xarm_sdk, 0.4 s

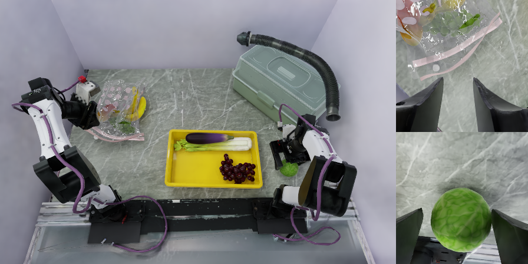R 169 -361 40, 15 4 -99, 19 -98 -1, 88. L 289 381 207, 51 -41 -76, -62 -79 1, 39. Camera -206 22 942, 51 -2 -86, -2 -100 1
right.set_servo_cartesian([169.3, -361.3, 40.2, -179.2, -8.8, 10.6])
right.set_gripper_position(844)
left.set_servo_cartesian([288.9, 380.8, 206.5, 179.1, -40.9, -37.6])
left.set_gripper_position(380)

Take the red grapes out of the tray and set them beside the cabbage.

right.set_servo_cartesian([169.4, -348.2, 116.7, -179.7, -8.9, 14.0])
right.set_gripper_position(849)
left.set_servo_cartesian([288.9, 380.6, 206.6, 179.1, -40.9, -37.6])
left.set_gripper_position(385)
